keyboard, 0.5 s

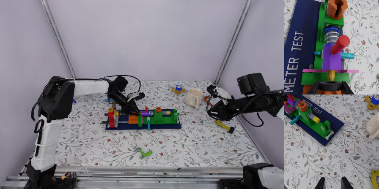R 303 452 418, -44 74 51, 76 0 65, 21. L -37 571 523, 71 68 -17, 1 -26 -97, 29. Camera 660, -1 64 77, 100 2 0

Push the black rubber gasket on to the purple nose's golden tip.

R> x1 L> d5 f1 x29
